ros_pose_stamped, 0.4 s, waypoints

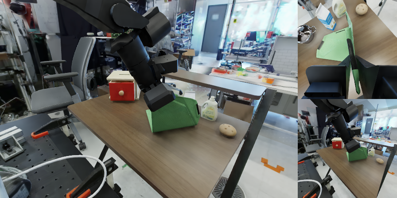R 548 -91 130, 50 -13 -85, -47 -87 -14, 8. Camera 253 -336 311, 65 64 -41, 71 -71 2
pose: {position: {x: 0.5485, y: -0.0912, z: 0.1303}, orientation: {x: -0.929, y: 0.255, z: -0.269, w: 0.004}}
gripper: {position: 0.0076}

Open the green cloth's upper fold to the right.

pose: {position: {x: 0.5271, y: -0.0854, z: 0.1226}, orientation: {x: -0.896, y: 0.326, z: -0.291, w: 0.077}}
gripper: {position: 0.0085}
